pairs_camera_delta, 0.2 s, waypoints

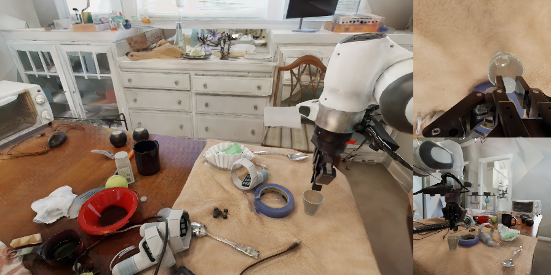R 279 116 582, 1 85 52, -27 50 -82, 20. Camera 507, -1 -86 -51

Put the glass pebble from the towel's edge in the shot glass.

position x=+2 y=+17 z=+8 rotation rx=-0.5 ry=+0.2 rz=+0.0 grip=-20
